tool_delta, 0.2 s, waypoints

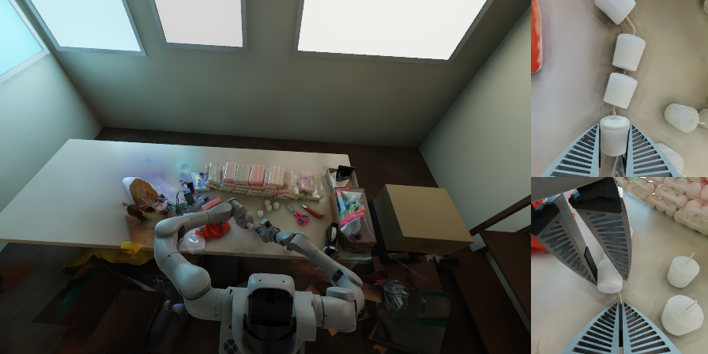R -16 1306 622, -51 70 50, 70 0 71, 0. L -66 1291 647, 19 96 19, 67 -27 69, 35. Camera 1327, 2 78 63, 100 -3 0

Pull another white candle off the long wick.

R497501495501500499499 L500500500500500500494
